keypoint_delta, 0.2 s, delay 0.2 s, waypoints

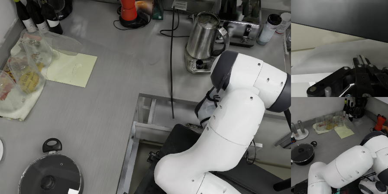R 411 1189 395, 17 98 -4, -91 18 38, 0. Camera 1142, 0 87 49, 100 0 0

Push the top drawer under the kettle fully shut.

R481500577503500509502500508
